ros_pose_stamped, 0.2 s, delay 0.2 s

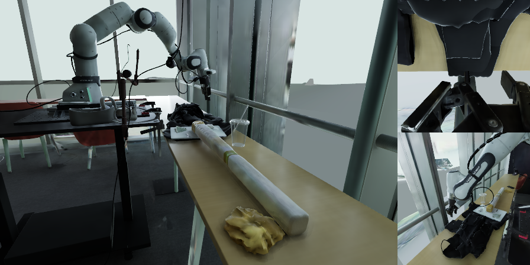R 741 200 164, 19 0 -98, -2 100 0, 48. Camera 258 -1316 372, 25 93 -28, 96 -26 0
pose: {position: {x: 0.7407, y: 0.1997, z: 0.1636}, orientation: {x: -0.008, y: 0.996, z: -0.002, w: 0.094}}
gripper: {position: 0.0480}

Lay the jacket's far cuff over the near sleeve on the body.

pose: {position: {x: 0.7474, y: 0.1972, z: 0.1603}, orientation: {x: -0.003, y: 0.995, z: -0.001, w: 0.101}}
gripper: {position: 0.0475}
